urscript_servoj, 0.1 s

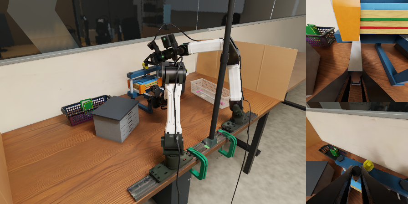R joints 27 103 93 -11 -1 0, 506 -1 316, 82 43 -38, 46 -89 0, 18. L joints -42 113 51 36 -42 -19, 430 35 89, 93 9 -35, 9 -100 0, 18. Camera -414 679 646, 69 -55 -47, -62 -78 -1
servoj([0.4670, 1.8060, 1.6269, -0.1850, -0.0232, -0.0042]) # right
rq_move(206) # right
servoj([-0.7283, 1.9703, 0.8983, 0.6340, -0.7386, -0.3399]) # left
rq_move(207) # left

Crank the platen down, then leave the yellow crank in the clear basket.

servoj([0.4693, 1.7980, 1.6263, -0.1898, -0.0097, -0.0066]) # right
rq_move(255) # right
rq_move(255) # left
